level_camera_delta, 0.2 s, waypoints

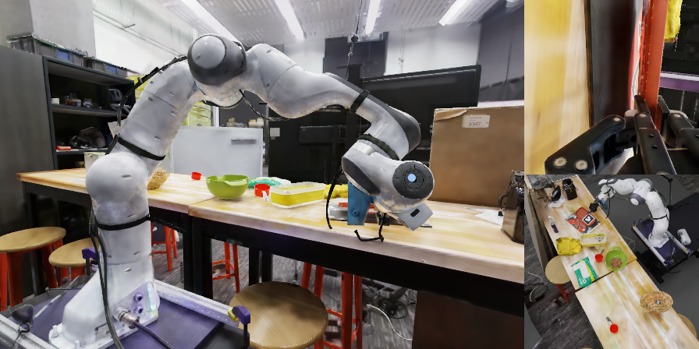R 357 196 765, 24 38 90, 9 -93 36, 12. Camera 239, 0 13 99, 100 -1 0

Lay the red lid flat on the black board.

R500501500500500500538
